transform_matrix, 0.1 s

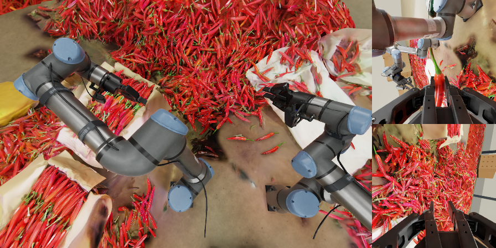R 445 -77 425, 60 58 -55, 37 41 83, 29. L 394 443 408, -36 -84 -42, 21 37 -91, 18. Camera 90 238 1050, 31 3 -95, 4 -100 -2
right matrix: -0.709 0.371 0.599 0.445 0.704 0.407 0.581 -0.077 -0.029 0.834 -0.550 0.425; gripper: 0.029
left matrix: -0.911 0.207 -0.357 0.394 0.410 0.365 -0.835 0.443 -0.043 -0.907 -0.418 0.408; gripper: 0.018

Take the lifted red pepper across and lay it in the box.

right matrix: -0.581 0.583 0.568 0.454 0.813 0.391 0.431 -0.145 0.029 0.712 -0.701 0.420
left matrix: -0.907 0.272 -0.321 0.401 0.419 0.494 -0.762 0.489 -0.049 -0.825 -0.562 0.400
